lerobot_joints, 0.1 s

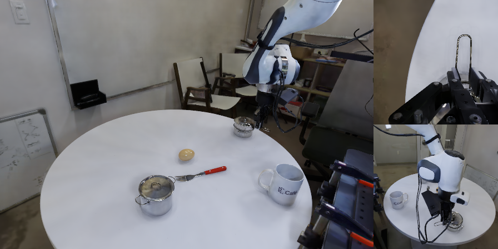R joints -14 50 -19 -106 31 152 -51, 512 -341 67, 0 0 -100, 6 100 0, 20. Camera 245 531 513, 54 -70 -47, -78 -63 5
{"j1.pos": -14.0, "j2.pos": 50.3, "j3.pos": -18.6, "j4.pos": -106.0, "j5.pos": 31.2, "j6.pos": 152.3, "j7.pos": -50.6, "grip.pos": 22}

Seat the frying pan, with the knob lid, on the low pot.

{"j1.pos": -14.2, "j2.pos": 50.5, "j3.pos": -18.4, "j4.pos": -105.9, "j5.pos": 31.3, "j6.pos": 152.5, "j7.pos": -50.9, "grip.pos": 0}
